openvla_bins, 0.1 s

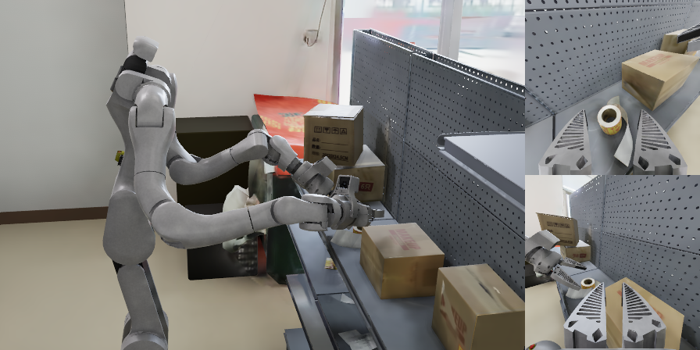R 315 106 1675, 57 6 82, 82 6 -57, 39. L 298 132 1908, 76 64 -9, -44 41 -80, 118. Base. Camera 875, 0 -94 -34

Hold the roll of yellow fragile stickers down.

124 127 135 137 127 133 85 125 130 129 123 121 129 255 128 128 128
